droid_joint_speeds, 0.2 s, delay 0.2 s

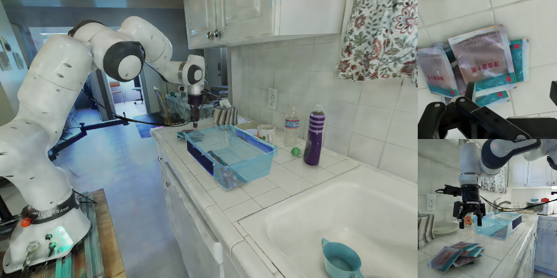R joints -19 39 48 -90 -24 114 -126, 626 243 95, -10 10 -99, -34 -94 -6, 88. Camera 156 -695 438, 47 79 -38, 84 -53 -7

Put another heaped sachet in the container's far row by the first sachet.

[0.08, 0.11, 0.00, 0.13, -0.06, -0.09, -0.24, 0.00]
